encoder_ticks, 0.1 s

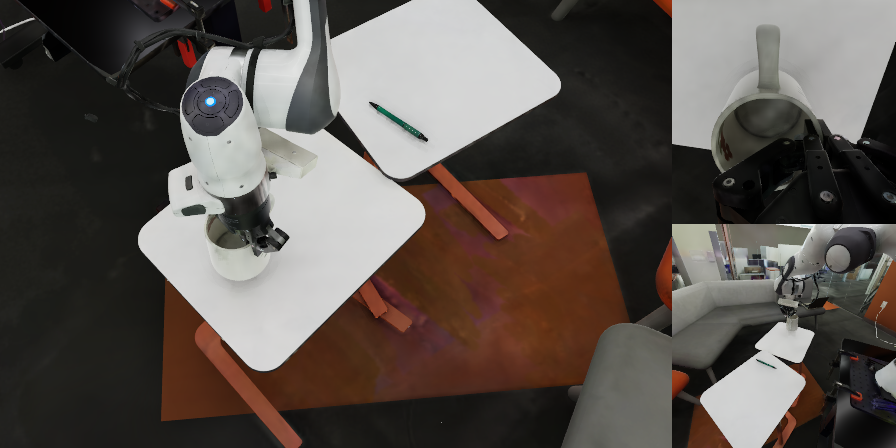R joints -3 59 -35 -86 44 134 26, 608 -361 127, 4 0 -100, 99 14 5, 6. Camera 1002 -605 1076, -31 33 -89, 74 67 0
2016,2717,1653,1067,2548,3578,2341,6

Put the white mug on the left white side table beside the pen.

2071,2647,1659,961,2549,3619,2267,0
